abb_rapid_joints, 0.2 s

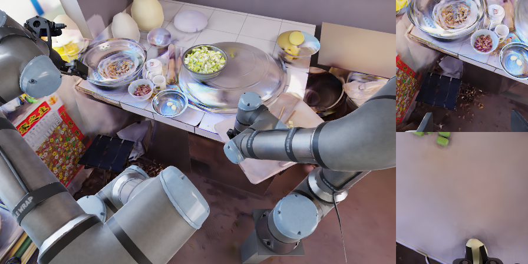R joints -52 -91 -141 -38 90 73, 356 -203 29, 0 0 -100, -58 -82 0, 11. L joints -44 -53 -110 -86 70 42, 372 376 435, 47 0 -88, 1 -100 0, 88. Camera -193 -28 940, 57 1 -82, 0 -100 -1
T_ROB_R: MoveAbsJ [-51.8,-90.9,-141.4,-37.7,90.1,72.8], vmax, fine, tool0;
T_ROB_R: g_MoveTo 11.0;
T_ROB_L: MoveAbsJ [-43.7,-53.4,-110.0,-86.2,70.2,42.1], vmax, fine, tool0;
T_ROB_L: g_MoveTo 87.6;

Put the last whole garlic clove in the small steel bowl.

T_ROB_R: MoveAbsJ [-51.7,-90.7,-141.5,-37.8,90.0,73.0], vmax, fine, tool0;
T_ROB_R: g_MoveTo 0.0;
